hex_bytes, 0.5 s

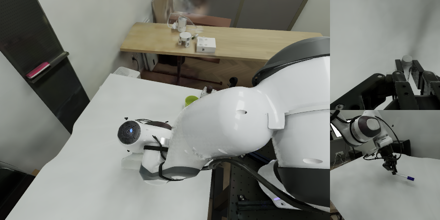R -88 742 359, 4 95 31, -100 1 9, 15. Camera 830, 0 78 62, 100 0 0

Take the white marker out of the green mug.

9AA8FE90885574996CFFF
